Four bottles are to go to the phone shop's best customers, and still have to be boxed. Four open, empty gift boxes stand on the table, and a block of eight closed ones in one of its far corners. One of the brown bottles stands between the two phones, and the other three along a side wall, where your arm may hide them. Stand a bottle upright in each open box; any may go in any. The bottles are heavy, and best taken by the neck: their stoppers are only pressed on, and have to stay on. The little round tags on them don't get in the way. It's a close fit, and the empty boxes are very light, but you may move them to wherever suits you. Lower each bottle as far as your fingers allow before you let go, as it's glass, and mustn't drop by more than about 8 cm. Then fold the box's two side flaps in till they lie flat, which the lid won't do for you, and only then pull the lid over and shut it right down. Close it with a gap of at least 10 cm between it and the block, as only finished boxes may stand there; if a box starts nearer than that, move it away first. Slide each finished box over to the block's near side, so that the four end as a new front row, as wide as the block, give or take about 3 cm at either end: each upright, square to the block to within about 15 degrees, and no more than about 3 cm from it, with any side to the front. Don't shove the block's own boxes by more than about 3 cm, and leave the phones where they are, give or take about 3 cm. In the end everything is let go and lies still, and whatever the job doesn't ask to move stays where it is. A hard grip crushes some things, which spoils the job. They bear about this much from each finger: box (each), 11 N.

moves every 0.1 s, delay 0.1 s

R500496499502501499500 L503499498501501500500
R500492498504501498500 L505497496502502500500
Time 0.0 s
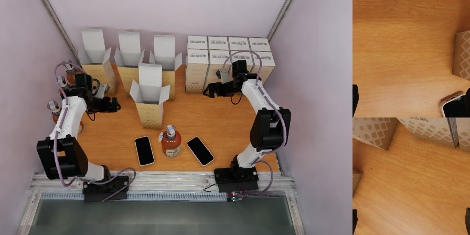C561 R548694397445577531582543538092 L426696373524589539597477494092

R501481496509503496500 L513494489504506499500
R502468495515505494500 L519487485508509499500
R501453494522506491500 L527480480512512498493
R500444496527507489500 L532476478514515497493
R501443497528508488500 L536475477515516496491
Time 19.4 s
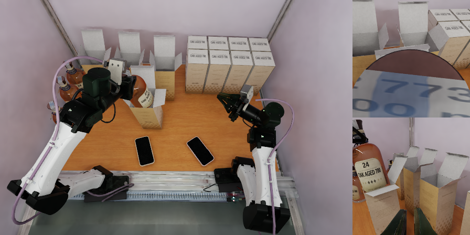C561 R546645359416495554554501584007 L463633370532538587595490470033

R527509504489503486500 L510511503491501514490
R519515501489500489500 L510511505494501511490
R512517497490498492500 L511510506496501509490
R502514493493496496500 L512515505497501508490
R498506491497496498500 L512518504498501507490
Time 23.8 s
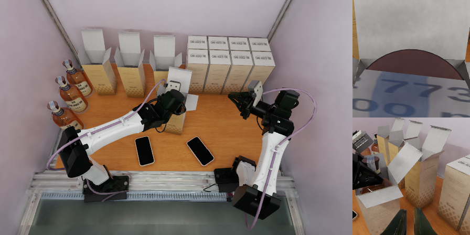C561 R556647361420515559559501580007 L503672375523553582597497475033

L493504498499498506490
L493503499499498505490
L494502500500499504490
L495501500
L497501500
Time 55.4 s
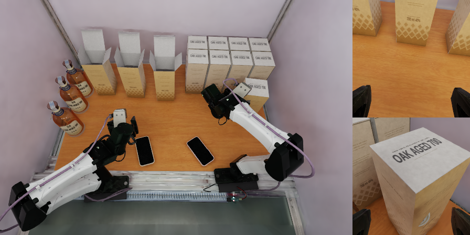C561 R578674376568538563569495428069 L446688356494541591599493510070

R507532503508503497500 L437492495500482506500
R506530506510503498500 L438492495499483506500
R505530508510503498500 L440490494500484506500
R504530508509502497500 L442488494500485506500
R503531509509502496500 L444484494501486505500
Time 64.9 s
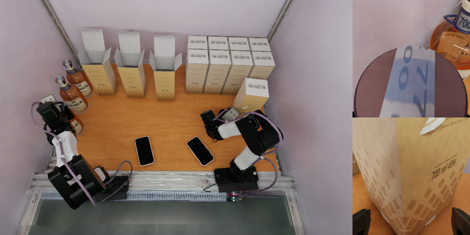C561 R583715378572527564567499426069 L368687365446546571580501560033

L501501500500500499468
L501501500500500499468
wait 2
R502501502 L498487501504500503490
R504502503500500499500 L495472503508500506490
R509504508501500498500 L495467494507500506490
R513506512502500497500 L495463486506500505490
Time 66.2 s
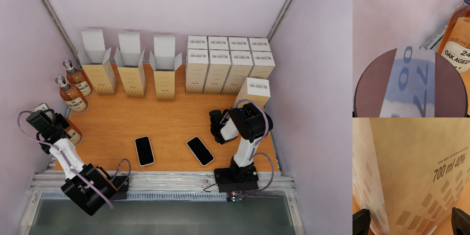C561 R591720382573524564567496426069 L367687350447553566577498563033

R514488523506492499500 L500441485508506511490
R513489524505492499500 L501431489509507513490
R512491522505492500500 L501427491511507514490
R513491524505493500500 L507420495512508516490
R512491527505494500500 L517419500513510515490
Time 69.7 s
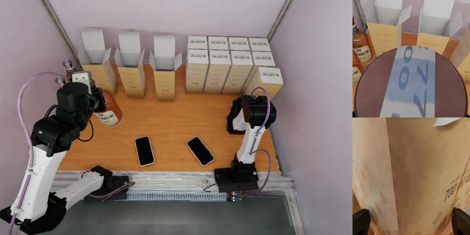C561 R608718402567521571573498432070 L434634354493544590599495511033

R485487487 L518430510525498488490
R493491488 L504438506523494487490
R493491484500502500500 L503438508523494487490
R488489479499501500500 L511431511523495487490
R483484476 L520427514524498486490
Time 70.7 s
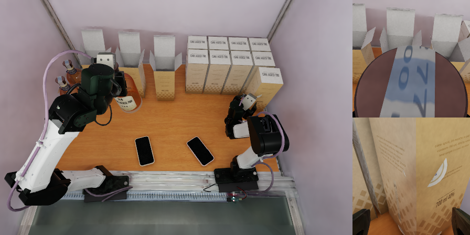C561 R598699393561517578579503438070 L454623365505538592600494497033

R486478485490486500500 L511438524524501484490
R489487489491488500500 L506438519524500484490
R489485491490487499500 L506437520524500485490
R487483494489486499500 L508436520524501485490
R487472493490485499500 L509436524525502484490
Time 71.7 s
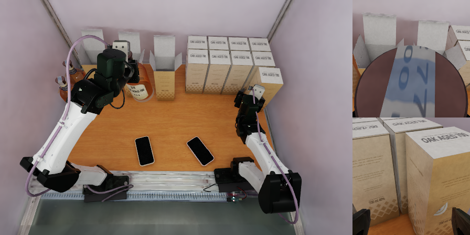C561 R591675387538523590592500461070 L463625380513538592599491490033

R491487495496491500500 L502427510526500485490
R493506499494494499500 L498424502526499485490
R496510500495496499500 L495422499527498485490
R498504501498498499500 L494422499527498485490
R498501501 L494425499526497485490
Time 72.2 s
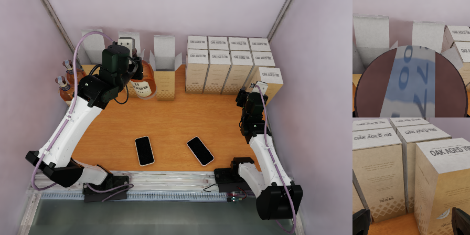C561 R590670385530526592595500469070 L466626384515538591599490488033

L494428499525497485490
R499499500 L495435500523498486490
R495485497500494501500 L501446509521499488490
R490471494500489501500 L508458520517501490490
R488461492500487501500 L514469527514502492490
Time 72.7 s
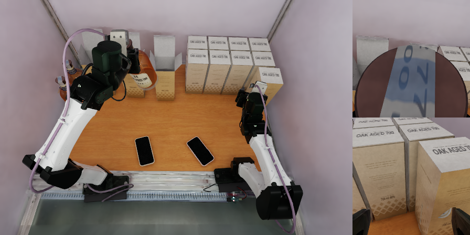C561 R589670385528528592596499472070 L465614384516525595598485487033

R481458487503482502494 L523478538512505493490
R475468485502478502494 L532487546510507494490
R468483483502475502488 L537491552509510495490
R463488483503472503492 L540490552509511494490
R459490482505470503487 L537486546510511494490
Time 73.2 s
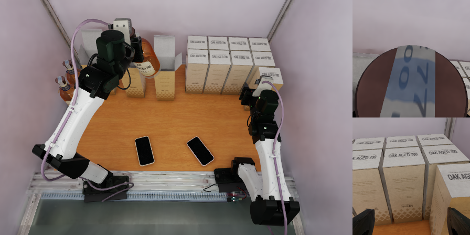C561 R583656381508523597600502492059 L468612396517520596598485486033

R459491482507470503491 L534481540511511493490
R457492482507469503486 L528478530512509493490
R456496482507469503492 L523476523512508493490
R457496482507469504487 L518477516511506493490
R458496483507469504492 L514478511510505493490
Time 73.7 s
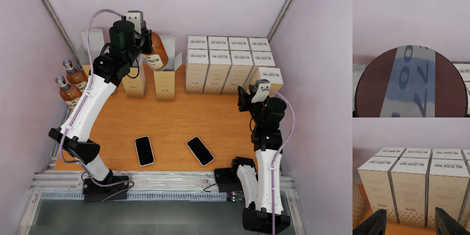C561 R571650373475514596597505524040 L475614407524520595597484479033

R458492482508469504487 L512479509510505493490
R458489480510469504492 L512481508509504494490
R458489479510469504487 L512481509509504494490
R460489478510469505492 L512481509509504494490
R463489479509471505487 L511482508509504494490
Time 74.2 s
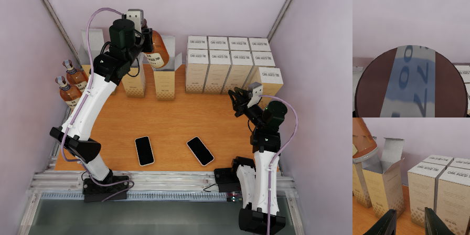C561 R558648367444504582583505556022 L476613408525519595596484478033

R467490480508474504492 L509483506509503494490
R472493483506478504494 L505483503508502495490
R480497489503484503500 L502484502507501496490
R484500492501487503500 L501490502505500497490
R487502494500489503500 L500494501503499498490
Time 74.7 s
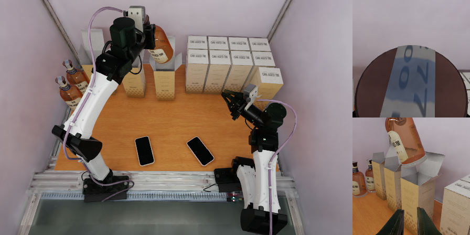C561 R549643360424494565565500576011 L479609409529513595595482474033

R487503495500490503500 L500496501
R488504495499491503500 L499496501
R489504496499492503500 L500496501
R490504497499492503495 L500496501
R490504497498492502495 L500495501
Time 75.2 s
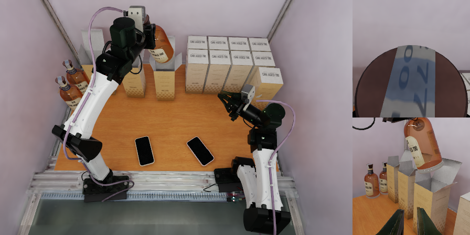C561 R545642358418491556556498583010 L479610410529513595595482473033

R492505499497494502500 L500494500503500498490
R495506500497496502500 L500491500503500498490
R497505501497498502500 L500490500503500498490
R498506502497499502500 L499488499504500498490
R499507502496499502500 L499488499504500498490
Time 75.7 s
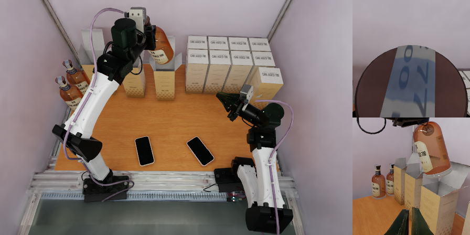C561 R543641357415490551552496586003 L479611410529514595595482474033

R499508502496499502500 L499488499504500498490
R499507503496499502500 L499489499504500498490
R500505502497500501500 L499489499504500498490
R500502501 L499488499504500498490
L499489499504500498490
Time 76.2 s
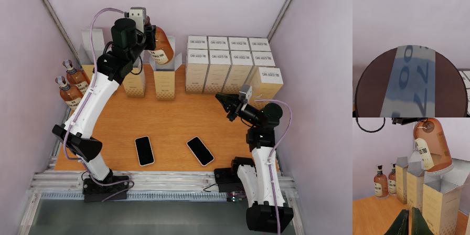C561 R542643357414490551551500586003 L479611410529514595595482474033

L500489499504500498490
L501488501505500497490
L502487503506501496490
L505493508507501496490
L507499513507501496490
L508511518505501497490
L509521522503501498490
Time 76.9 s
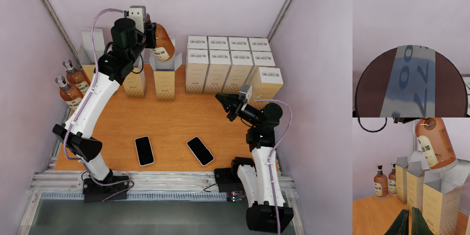C561 R542643357414490551551500586003 L480610411529509595594481473033

L508527521
L508531520
L508534515
L507534510501501500490
L503530502500502501490
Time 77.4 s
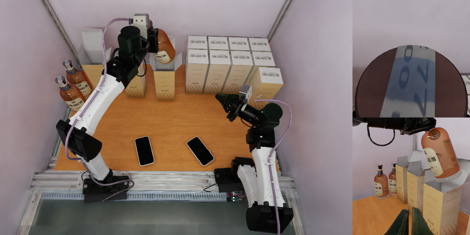C561 R542643357414490551551501586003 L481621417528509595595481474033

L498523494499502501490
L491517487497502504490
L485514481495501506490
L485514482491500510490
L488518485488499514490
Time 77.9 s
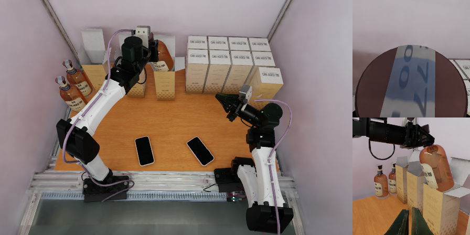C561 R542643357414490551551501586003 L479632416528516595595483475033

R504501501499501498500 L495518492485500516490
R508502502498501496500 L500514496484500517490
R518505504495503492500 L506507502487500516490
R524504504493504489500 L511510507488500515490
R527505504491503487500 L512520509487500514490
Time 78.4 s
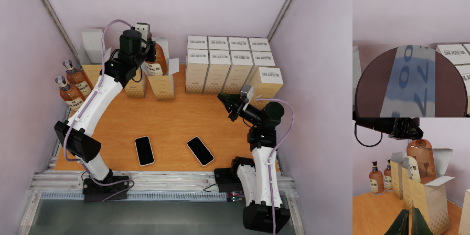C561 R546645359417495556556501583003 L477630414525529592597491477033

R525511502489501486500 L515528508486501514490
R518516499489499489500 L516531508488501512490
R511516496491497493500 L516529508491501510490
R501513491494495497500 L515528508494501508490
R496504490498494499500 L514527509496501506490
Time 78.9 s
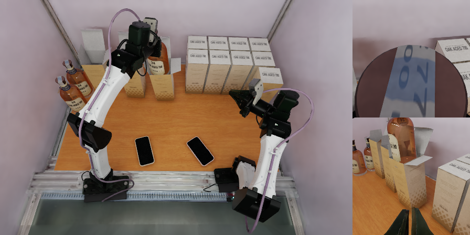C561 R557647363424514563564501577003 L482632418523537590597495477033

R494497491500494500500 L512530508496501506490
R495493493502494501500 L512534508497500506490
R495491494502495502500 L511543508497500506490
R496491495502495502500 L511554508497500506490
R497491496502496502500 L508560504496501506490
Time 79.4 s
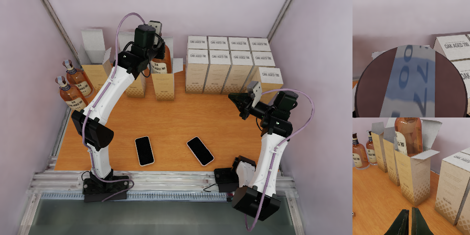C561 R556649362423517561562501578003 L485639421523539589597496477033

R498493497502497501500 L504554500498500505490
R499497498 L500540496502499502490
L498526494505498500490
L498512486507496499490
L499503480507495499490
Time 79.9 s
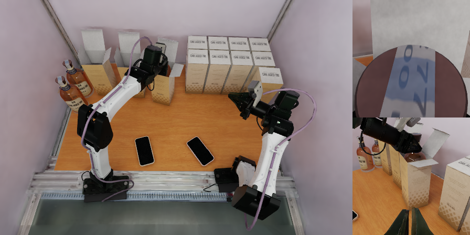C561 R556647361420514558559501581003 L486666422521548585597499477033

L501497468505494499490
L503497458502494500490
L504498452500494501490
L504501449499494502490
L502504450499493502490
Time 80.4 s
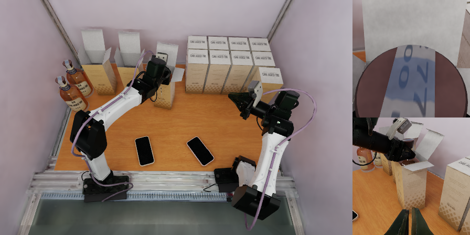C561 R556647361420514558559501581003 L489668411518544588598499480033

L499508450498492503490
L497510451498491504490
L496512452497491505490
L495513453497491506490
L493515457496492507490
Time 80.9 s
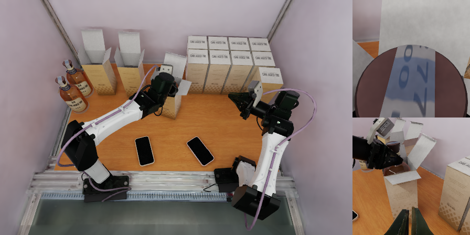C561 R556647361420514558559501581003 L495665394517541590598497482033

L490517464496492508490
L488519471496492508490
L486520476496493509490
L486521478496493509490
L486521480496494510490
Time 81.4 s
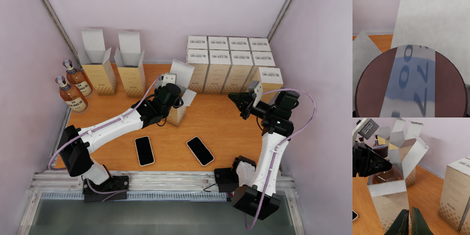C561 R556647361420514558559501581003 L499665383517540590599494484033

L485520484496495510490
L486521486495496510490
L487522488495496510490
L488523487495497510490
L489523487495498510490
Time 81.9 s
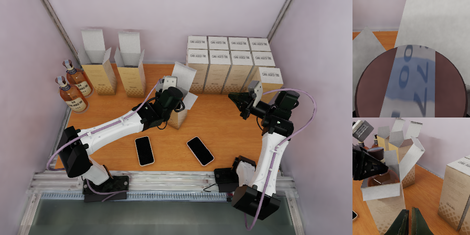C561 R556647361420515559559501580003 L500666380517541590599493485033

L488524489495498511490
L487524491496498511490
L487522492496498511490
L487521492496498511490
L488518492496498510490
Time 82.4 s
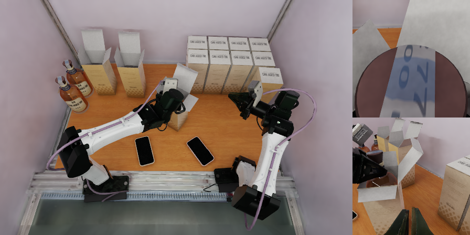C561 R556647361420515559560501580003 L500668379517542589599494484033

L488518492497498510490
L488517492497498510490
L488517493497498510490
L488513495497498509490
L490509497498498507490
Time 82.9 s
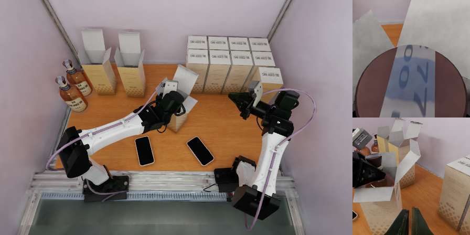C561 R556647361420515559560501580003 L500671378516545588599497484033

L492505499499498505490
L494502499500498503490
L497501500
hold
hold
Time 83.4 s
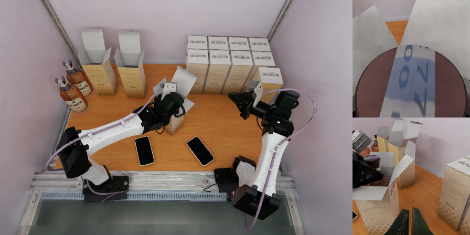C561 R556647361420515559560501580003 L497672377512546588599501486033

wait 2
L500501500500500501524
L500501500500500501524
L500502500500500501522
L503512498496502503500
L506523498493504506500
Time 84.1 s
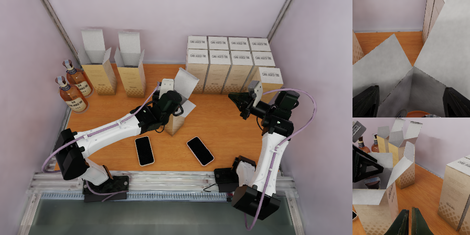C561 R556647361420515559560501580003 L496665378511539591599497490055

L507526498492504506500
L506524497493504506500
L505518494494504505500
L502507491496503503500
L499495482
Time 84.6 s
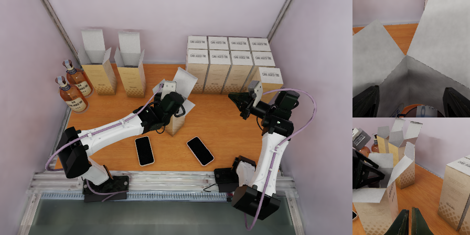C561 R556647361420515559560501580003 L497671377511544589599502487055

L496487476
L492480468
L486475464500500498500
L477473468501502497493
L470473474502505496493
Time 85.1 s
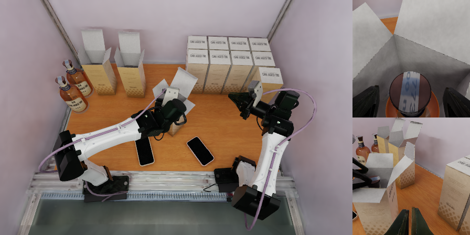C561 R556647361420515559560501580003 L499668367515548587598504480054

L462480481502511497484
L459493484501518499488
L460501489501524501481
L465500491502528501488
L474497490502530500481
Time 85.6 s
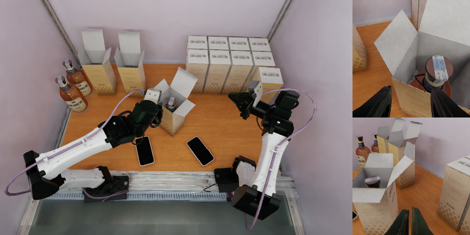C561 R556647361420515559560501580003 L483661360529545584594500467030

L483497489502530500488
L490500488502528500492
L500505489501522500500
L501508488500520500493
L500507489500517500493
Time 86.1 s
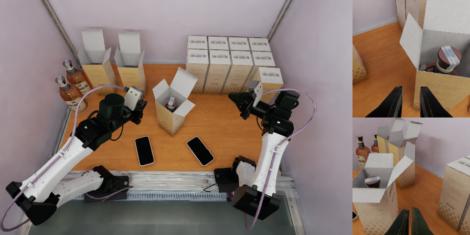C561 R556647361420515559560501580003 L473658359549543576584501446014

L495506492500514500500
L494505491500513500500
L496505491500513500500
L498506492499510500500
L498506492499510499500
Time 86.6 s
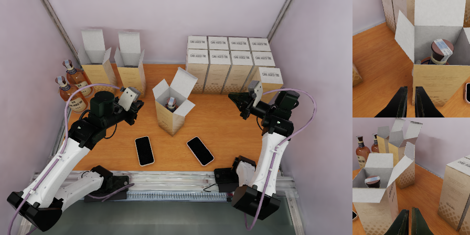C561 R556647361420515559560501580003 L471658358558543570577501436007

L498504492499510499500
L496503493500508499500
L499503494500507499500
L502501493501506499500
L502501495501504498500
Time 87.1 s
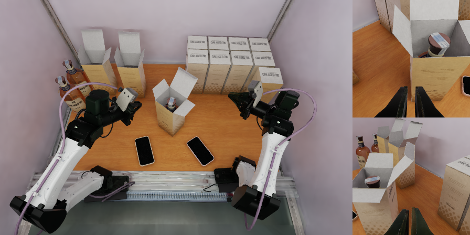C561 R556647361420515559560501580003 L469659357562544565572501431007

L501501496500503499500
L500501497
L500502498
L500503499
L500503499
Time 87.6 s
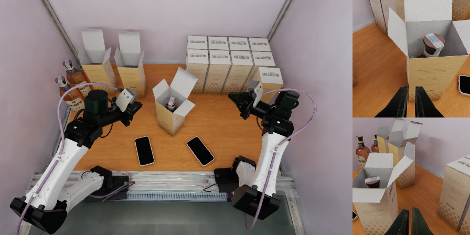C561 R556647361420515559560501580003 L470658356565543563570500428007

L500503500
hold
hold
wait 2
R501503504498505499500 L503501502501503500500
R502507507496509498500 L506501504502507501500
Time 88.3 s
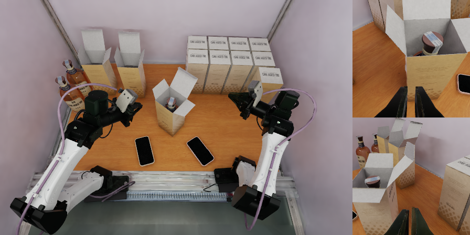C561 R556647361421515559560501580003 L470659355565543563569500428007

R498514507493515497500 L509505512500511503500
R495522506490519496500 L511508521499513505500
R490531503487524495500 L513507531498516506500
R491535505485528494500 L514503535499517506500
R491538505485530493500 L514499536499519505500
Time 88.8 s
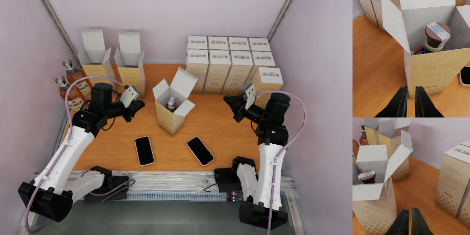C561 R550652359429524566568503573003 L472665363568550553562499421007

R494541508484532492500 L514498533500519505500
R495540507486533492500 L514499533499520505500
R496538507487534491500 L514503532497519505500
R495537506488533491500 L513504531497518505500
R493538507488533491500 L513504530496516505500
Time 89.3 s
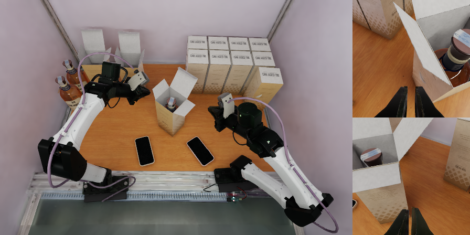C561 R537663353442543569578506562003 L476668380573558537545500411007

R502527510493528493500 L509502516497512504500
R499519508495526495500 L512498507497507503500
R493512505497523497500 L514497500496503502500
R479508504497518498500 L523485494
R469508506497514498500 L529480490499500500500
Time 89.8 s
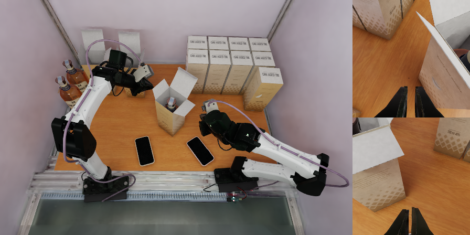C561 R530676353463559572590503544003 L479670388573562528537499407007

R473506514498510497500 L533479483499499500500
R476498516499506496500 L532476481500497499500
R481479517501503498500 L528478482503497499500
R483466518502502499500 L525480483505497498500
R486459518 L519490486505498497500
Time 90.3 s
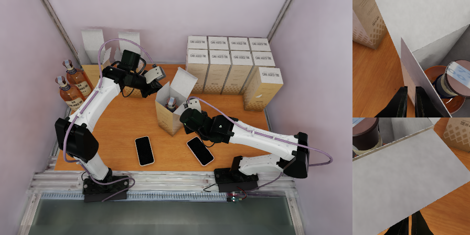C561 R517678356472566570593498538003 L491667382574563525533499406007

R488458516 L514504489503498498500
R493471511 L508507495502498498500
R488480513502500499500 L506509498
R483486516503500501500 L505508498502499498500
R484489515503500501500 L504503498503499498500
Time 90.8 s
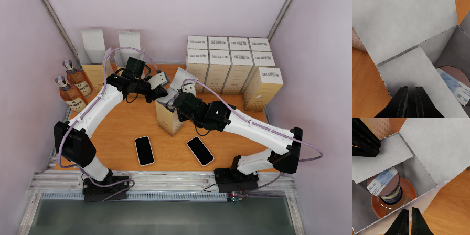C561 R511665362472565571593501537003 L495671378574562526533500406007

R483493516503500502500 L503506495500499500500
R483497517504501503500 L502511493497499501500
R485504516504501504500 L502511492496499502500
R486509514504501504500 L501511492495499502500
R491508509504501503500 L501510492494499503500
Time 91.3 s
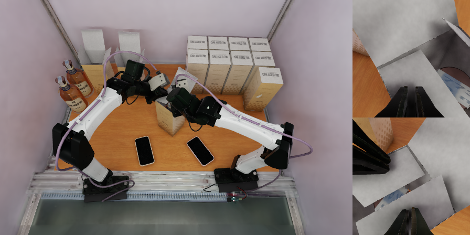C561 R505666367472564571593501536003 L495671379576559529533504406007

R495511506503501501500 L501511492494499503500
R497513504 L501511492494499503500
R499514504 L501510492494499503500
R500515503 L501510493495499503500
R501512503502501499500 L500510493495499503500
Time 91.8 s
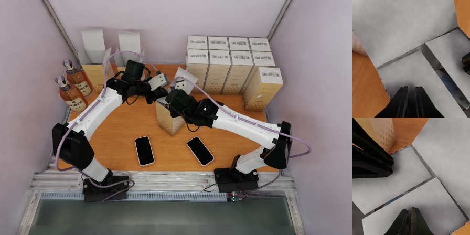C561 R504669368471563572593502536003 L495671378576559528533503406007

R502510502502501499500 L499510494495499503500
R505513501501501497500 L499510494495500502500
R506513500500501496500 L499510495495500502500
R507513499500501495500 L499510495496500502500
R507513499499501495500 L499509495496500502500
